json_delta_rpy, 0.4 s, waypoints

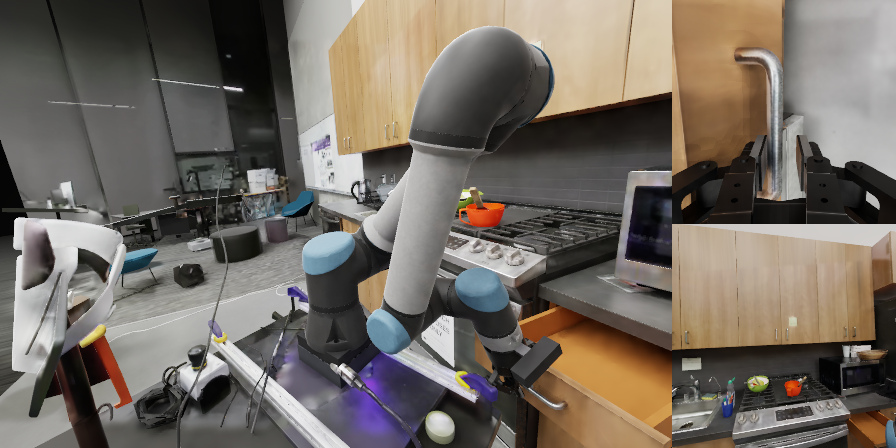R 208 -330 57, 38 -18 -90, -82 39 -43, 21. Camera -378 -419 551, 68 70 -21, 69 -71 -10

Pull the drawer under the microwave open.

{"arm": {"position": {"x": -12.5, "y": 6.7, "z": 9.1}, "rotation": {"roll": 0.2, "pitch": 0.1, "yaw": -0.1}}}
